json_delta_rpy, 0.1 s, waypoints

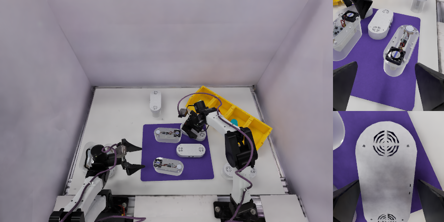R 412 -122 27, 18 39 -90, 90 -43 -1, 83. L 198 150 147, 28 -96 -7, -96 -28 8, 86. Camera -83 6 989, 55 3 -84, 4 -100 -1

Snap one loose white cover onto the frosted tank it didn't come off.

{"right": {"position": {"x": -3.8, "y": -1.2, "z": -5.7}, "rotation": {"roll": -0.2, "pitch": 0.5, "yaw": 0.1}, "grip": 0.44}, "left": {"position": {"x": 0.1, "y": 0.0, "z": -0.4}, "rotation": {"roll": 0.3, "pitch": 0.5, "yaw": -0.3}, "grip": 0.92}}
